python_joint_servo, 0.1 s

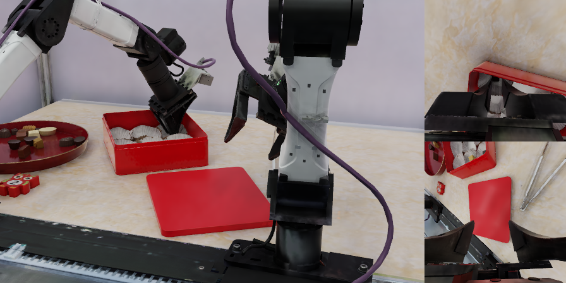R joints 8 64 37 -27 -33 -2, 235 -182 113, 40 62 -68, 45 -78 -44, 86. L joints -24 139 114 -33 4 20, 522 82 24, 44 -28 -85, -68 -73 -11, 24. Camera -683 -397 435, 90 28 -32, 30 -95 0
right.servo_j([0.133, 1.109, 0.641, -0.471, -0.581, -0.032])
right.gripper.move(0.086)
left.servo_j([-0.414, 2.427, 1.991, -0.582, 0.073, 0.357])
left.gripper.move(0.024)

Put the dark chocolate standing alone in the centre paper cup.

left.servo_j([-0.416, 2.406, 2.046, -0.653, 0.064, 0.357])
